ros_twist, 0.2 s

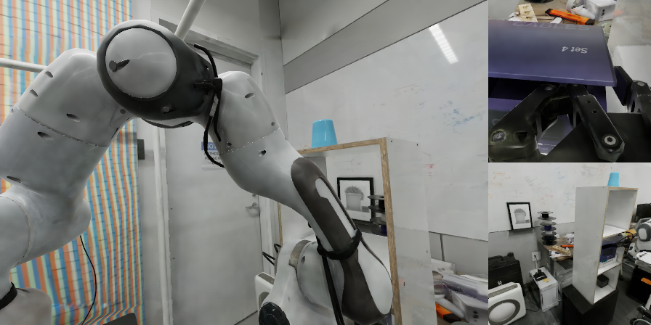R 651 -200 -118, 93 5 -37, 5 -100 -2, 35. Camera 139 -447 254, 57 82 4, 82 -57 -6

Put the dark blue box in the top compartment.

twist: {linear: {x: 0.001, y: 0.000, z: -0.002}, angular: {x: 0.00, y: 0.00, z: 0.00}}
gripper: {position: 0.036}
